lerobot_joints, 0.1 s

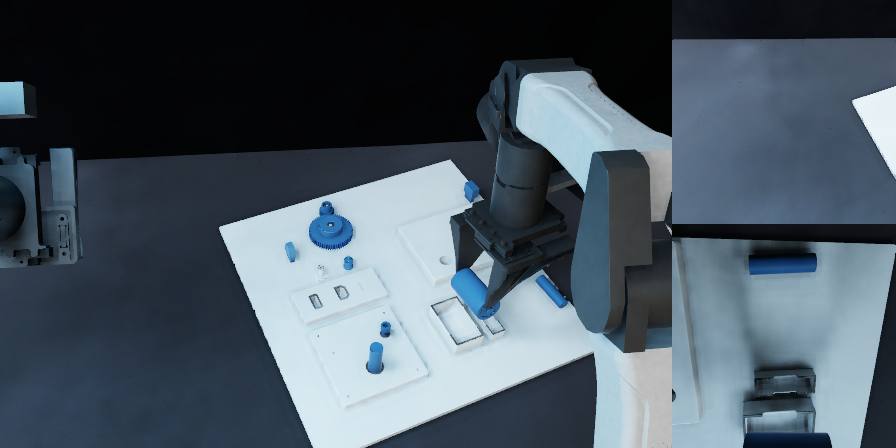R joints 0 121 105 -80 2 71, 365 -217 88, -12 -3 -99, -94 -32 12, 55. L joints -1 74 72 -42 1 0, 338 243 220, 72 -3 -69, -3 -100 0, 74. Camera -119 3 709, 69 -8 -72, -10 -99 1
{"right_j1.pos": -0.4, "right_j2.pos": 120.8, "right_j3.pos": 104.5, "right_j4.pos": -80.5, "right_j5.pos": 1.8, "right_j6.pos": 70.6, "right_grip.pos": 75, "left_j1.pos": -0.7, "left_j2.pos": 73.7, "left_j3.pos": 72.1, "left_j4.pos": -42.0, "left_j5.pos": 1.0, "left_j6.pos": 0.5, "left_grip.pos": 100}

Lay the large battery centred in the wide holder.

{"right_j1.pos": 1.7, "right_j2.pos": 121.7, "right_j3.pos": 102.7, "right_j4.pos": -79.7, "right_j5.pos": 2.2, "right_j6.pos": 74.3, "right_grip.pos": 20, "left_j1.pos": -0.7, "left_j2.pos": 73.7, "left_j3.pos": 72.1, "left_j4.pos": -42.0, "left_j5.pos": 1.0, "left_j6.pos": 0.5, "left_grip.pos": 100}
